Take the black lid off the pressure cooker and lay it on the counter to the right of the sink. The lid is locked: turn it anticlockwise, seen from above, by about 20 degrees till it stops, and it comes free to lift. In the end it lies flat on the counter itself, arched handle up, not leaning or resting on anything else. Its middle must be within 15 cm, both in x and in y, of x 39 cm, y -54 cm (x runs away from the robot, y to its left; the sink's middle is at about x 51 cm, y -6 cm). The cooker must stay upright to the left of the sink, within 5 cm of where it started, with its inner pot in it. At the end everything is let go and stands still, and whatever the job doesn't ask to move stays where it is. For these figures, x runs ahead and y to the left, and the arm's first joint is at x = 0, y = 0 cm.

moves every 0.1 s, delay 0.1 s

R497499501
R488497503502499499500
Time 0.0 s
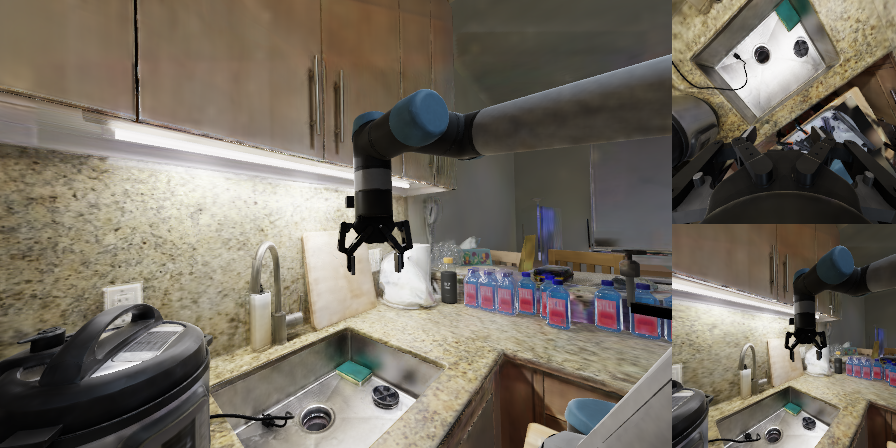C500 R523524369500600499599500511085

R473494505505499497500
R453491506509498496500
R430489505513498496500
R407487499517497497500
R385486487519497499500
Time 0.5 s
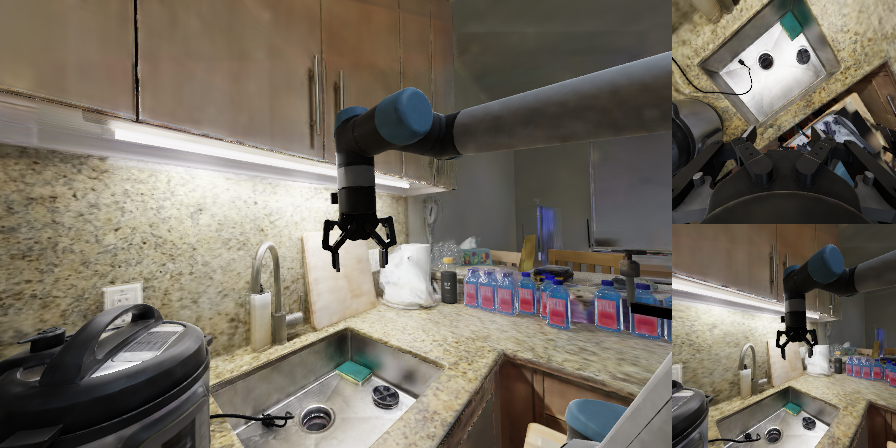C500 R511522371503600508599496513085

R367487471522497502500
R393491471517498503500
R385493455517497506500
R381495438517497509500
R406497446513498508500
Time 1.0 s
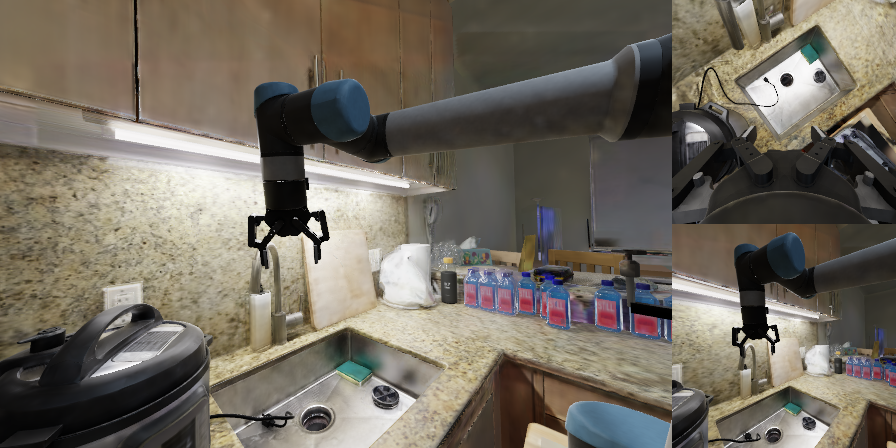C500 R476518363501596527599495515085

R401498431513498510500
R404500419512498512500
R425501433509498510500
R429502427508498510500
R439502431507498510500
